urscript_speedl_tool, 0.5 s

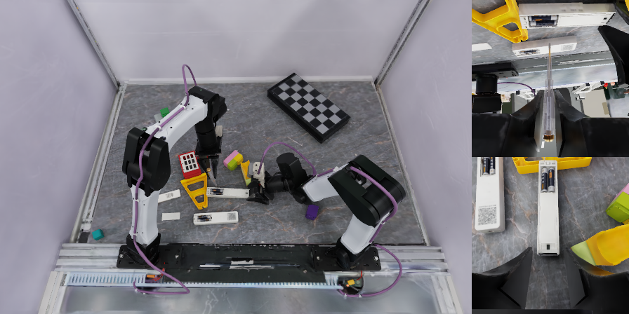R 21 923 377, -90 44 7, 7 0 100, 43. L -97 811 396, 11 90 -42, 99 -12 0, 13. Camera 953, -2 87 49, 100 3 0

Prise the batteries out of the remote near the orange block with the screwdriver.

speedl(in_tool([0.005, 0.000, 0.014, -0.01, 0.00, 0.00]), a=5) # right
rq_move(125) # right
speedl(in_tool([0.000, 0.000, 0.000, 0.00, 0.00, 0.00]), a=5) # left
rq_move(255) # left
